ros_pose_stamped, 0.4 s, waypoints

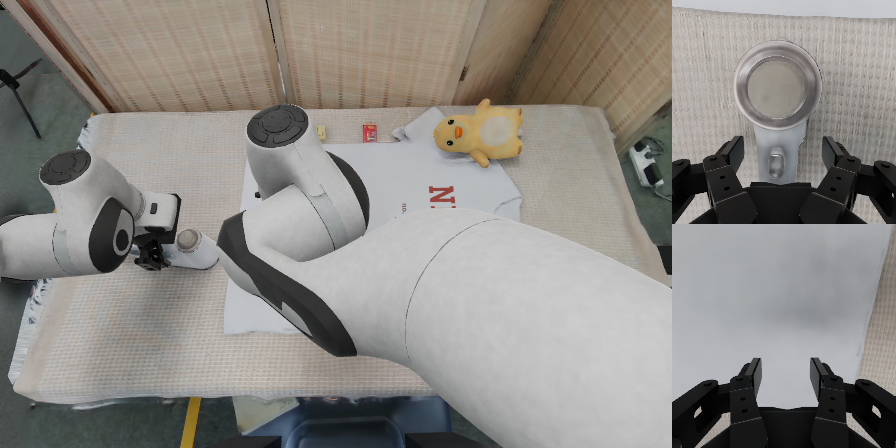R 452 61 174, -1 4 -100, -100 -2 1, 43. L 481 365 66, 0 0 -100, -100 1 0, 69. Camera 185 -22 842, 40 2 -92, -1 -100 -3
right_pose: {position: {x: 0.4520, y: 0.0610, z: 0.1742}, orientation: {x: -0.714, y: 0.699, z: 0.016, w: 0.010}}
right_gripper: {position: 0.0435}
left_pose: {position: {x: 0.4812, y: 0.3653, z: 0.0659}, orientation: {x: -0.705, y: 0.709, z: -0.003, w: 0.000}}
left_gripper: {position: 0.0690}

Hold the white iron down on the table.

right_pose: {position: {x: 0.4683, y: 0.1376, z: 0.1709}, orientation: {x: -0.708, y: 0.706, z: 0.001, w: -0.003}}
right_gripper: {position: 0.0436}
left_pose: {position: {x: 0.4902, y: 0.3589, z: 0.0673}, orientation: {x: -0.706, y: 0.705, z: -0.046, w: -0.051}}
left_gripper: {position: 0.0849}
